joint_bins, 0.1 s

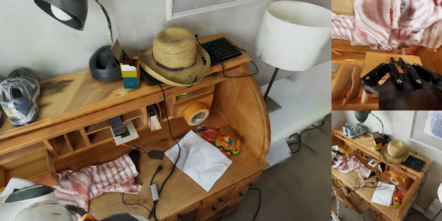R joints 55 29 -17 -109 -55 167 79, 577 470 194, 62 14 -78, -22 98 0, 23. Camera 117 89 993, 64 -21 -74, -32 -95 -1

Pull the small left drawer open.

128 128 128 128 128 128 128 0
